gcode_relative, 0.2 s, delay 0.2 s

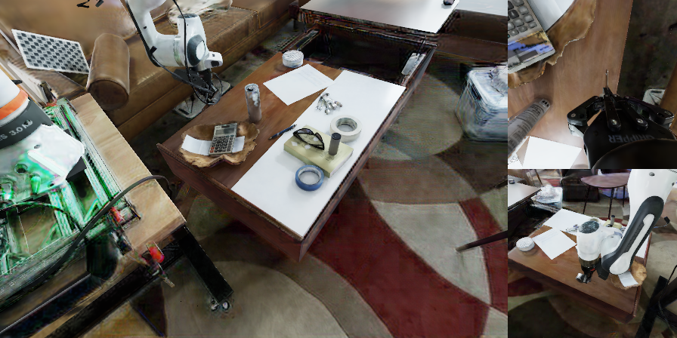R 518 278 66, -3 1 -100, -26 96 2, 2. Camera 159 -586 726, 32 53 -79, 77 -62 -10

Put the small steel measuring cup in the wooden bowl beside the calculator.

G91 G1 X-23.6 Y-19.7 Z9.1 A0.0 B2.7 C-1.6 S0.1
